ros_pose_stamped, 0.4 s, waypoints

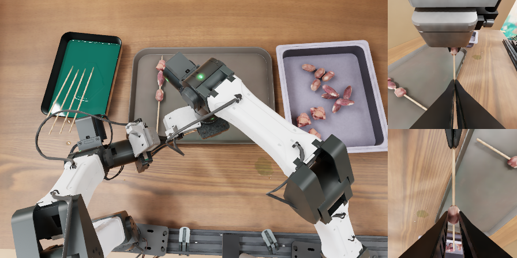R 284 77 118, 2 -1 -100, 89 46 1, 20. L 236 171 102, 43 -83 -34, -89 -46 1, 3. Camera 32 53 880, 29 7 -95, 11 -99 -4
right_pose: {position: {x: 0.2839, y: 0.0772, z: 0.1180}, orientation: {x: 0.519, y: 0.855, z: 0.001, w: 0.010}}
right_gripper: {position: 0.0200}
left_pose: {position: {x: 0.2358, y: 0.1707, z: 0.1025}, orientation: {x: 0.702, y: -0.424, z: 0.488, w: 0.299}}
left_gripper: {position: 0.0027}

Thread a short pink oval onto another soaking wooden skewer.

right_pose: {position: {x: 0.2836, y: 0.0765, z: 0.1170}, orientation: {x: 0.518, y: 0.855, z: -0.002, w: 0.012}}
right_gripper: {position: 0.0086}
left_pose: {position: {x: 0.2360, y: 0.1698, z: 0.1048}, orientation: {x: 0.698, y: -0.423, z: 0.492, w: 0.301}}
left_gripper: {position: 0.0000}
